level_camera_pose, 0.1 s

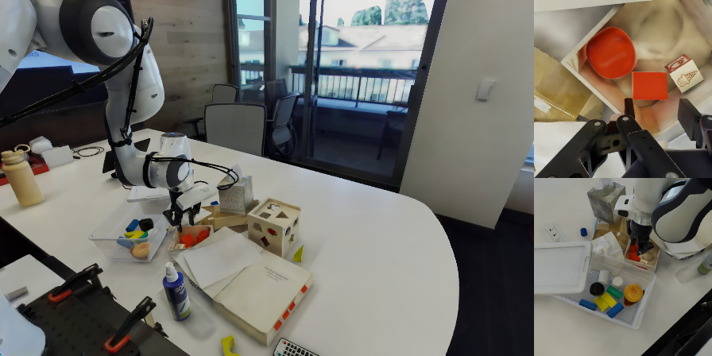R -297 576 779, -6 100 5, -66 0 -75, 46. Camera 666, -1 45 89, 100 1 0
R426644445494600505434500425046

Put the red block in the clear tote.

hold
